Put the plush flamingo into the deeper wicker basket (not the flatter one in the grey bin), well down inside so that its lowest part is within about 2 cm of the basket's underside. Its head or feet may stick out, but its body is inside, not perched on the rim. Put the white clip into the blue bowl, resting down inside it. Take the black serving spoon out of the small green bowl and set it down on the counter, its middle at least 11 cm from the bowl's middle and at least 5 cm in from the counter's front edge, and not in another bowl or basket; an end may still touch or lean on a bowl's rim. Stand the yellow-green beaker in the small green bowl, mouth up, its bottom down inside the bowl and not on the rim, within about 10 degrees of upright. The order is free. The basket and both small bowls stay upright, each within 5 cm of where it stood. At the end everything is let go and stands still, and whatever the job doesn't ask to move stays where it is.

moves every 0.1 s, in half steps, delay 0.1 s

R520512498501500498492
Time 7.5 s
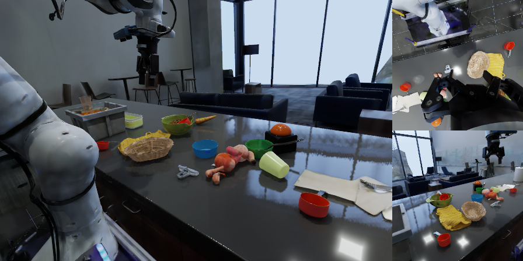C520 R455529436482598488445501583084e406466342

R538524498503500497492
R576548493504498495493
R610570490504496493500
R637588487505494491500
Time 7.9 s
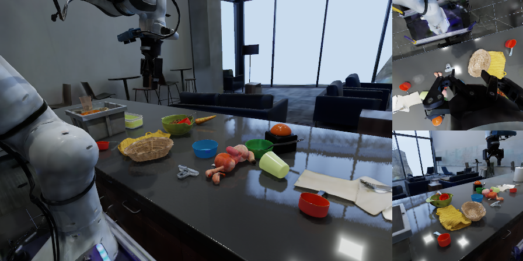C520 R460532435483598489445500584076e407465343

R651600485506494490500
R656604485506492490500
R658602483506492490500
R658600483506492490500
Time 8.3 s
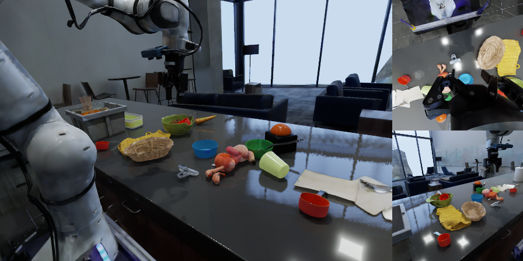C520 R482546434488599492444500583076e413464348

R658600486507492488500
R658600486507492488500
R658600486505492488500
R655604486505492488500
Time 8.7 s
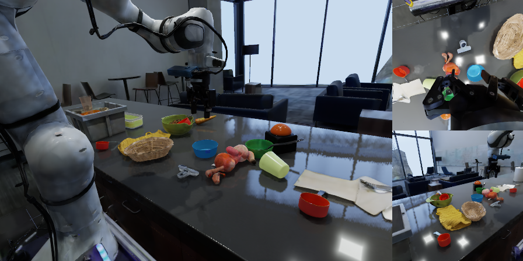C520 R505561432493600497443499582076e423464356

R657604488505492488500
R635606491503492490500
R614610494502492491500
R577594499501494496500
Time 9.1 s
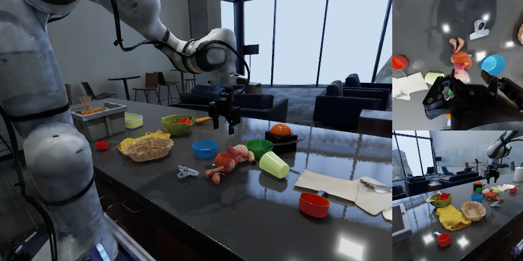C520 R525578429498600500441499581076e435466365

R549576504501494496500
R528542508
R516516506
R512498505
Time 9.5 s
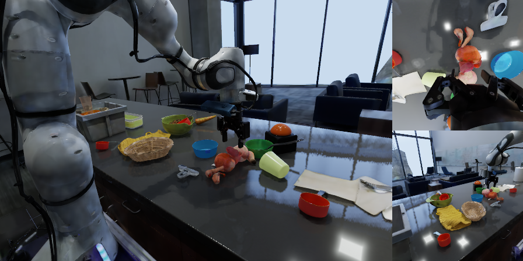C520 R532590429499600499440500580076e443469371

R510492503
R509492502
R506494502
R504496501
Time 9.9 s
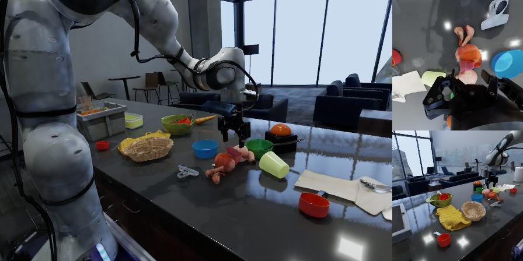C520 R532589429500600499440501580076e444469371

hold
hold
hold
hold
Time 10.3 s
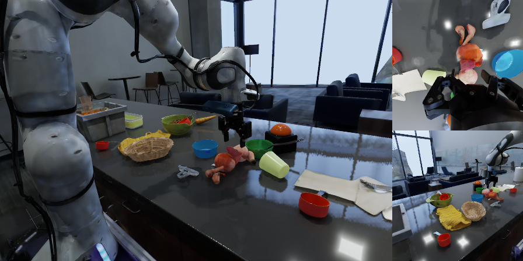C520 R533589429500600500439501579076e444469371

hold
hold
hold
hold
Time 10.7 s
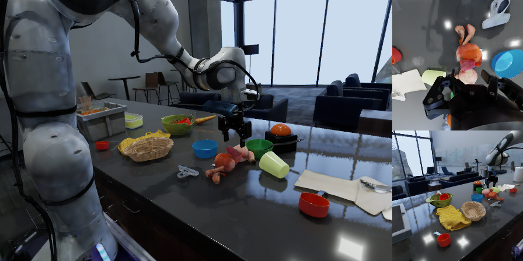C520 R533589429500600500439500579076e444469371

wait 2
R500520503500502503500
R502540507500504503500
R503560505
R505576504
R503572503
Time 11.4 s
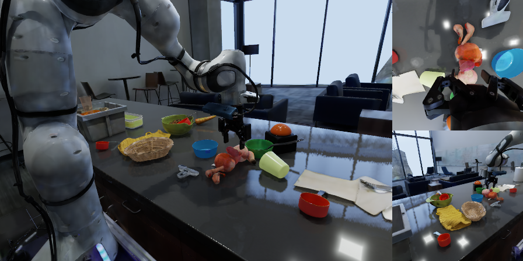C520 R533591430500600501440499580076e445470372

R503564503
R502542501
R500526500
R498514499
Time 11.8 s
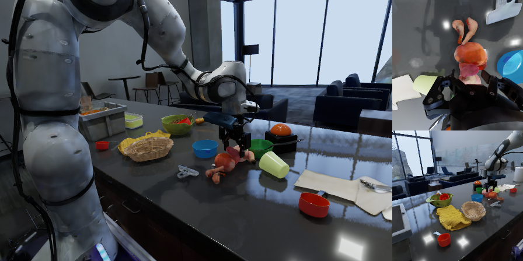C520 R533600430499600500440499580076e449472375

R498510499
R497510497
R497510497
R497510497500500500460
R498510499500500500460
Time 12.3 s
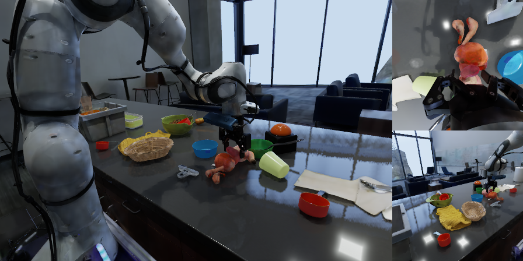C520 R533601430499600500440499580076e449472375

R498508499500500500460
R500506500500500500460
R502504501500500500460
R502502501500500500460
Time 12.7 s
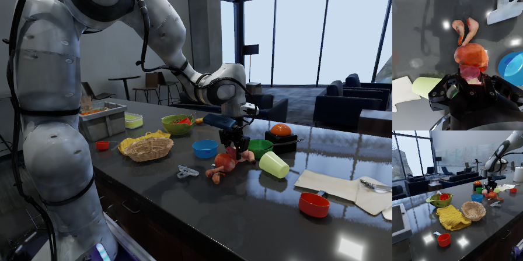C520 R533602430499600500440499580047e449472375

R502502501500500500462
R500502503500500500470
R500502503500500500470
R493484496500500500470
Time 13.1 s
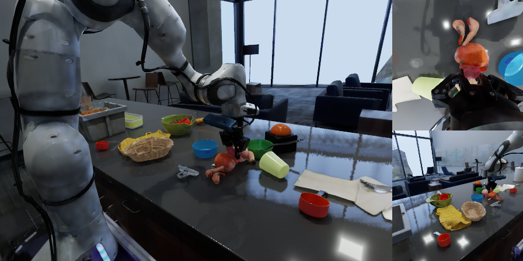C520 R533602430499600501440499580030e448472375

R484468491
R478428492
R472388490
R425374505492500501490
R384374520486502498490
R346398538477504496490
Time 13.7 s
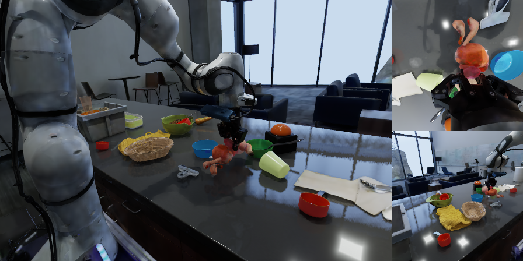C520 R529591432499600501440498580030e443469371

R325424544474506494490
R319446541471506491490
R326458537471508491490
R334464533471508488490
